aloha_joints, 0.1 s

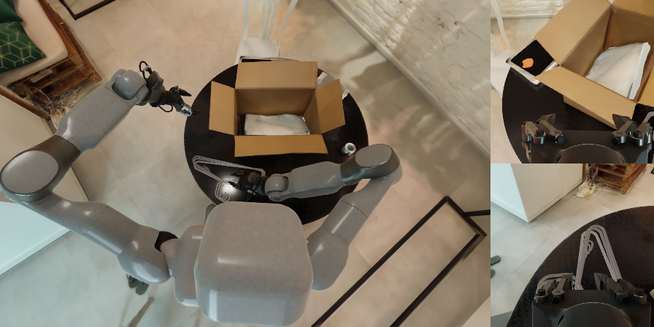R joints 35 53 -109 126 80 -5 20, 328 65 141, 24 66 -71, 96 -28 6, 36. L joints -82 -45 123 -89 -91 25 40, 570 209 403, 34 -52 -79, -83 -56 1, 89. Camera 63 -25 1251, 30 2 -95, 5 -100 0
[-1.425, -0.794, 2.155, -1.551, -1.594, 0.439, 0.694, 1.00, 0.619, 0.919, -1.896, 2.194, 1.392, -0.093, 0.346, 0.40]

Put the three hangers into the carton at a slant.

[-1.425, -0.794, 2.155, -1.551, -1.594, 0.439, 0.694, 1.00, 0.479, 0.982, -1.844, 2.114, 1.395, -0.063, 0.419, 0.40]
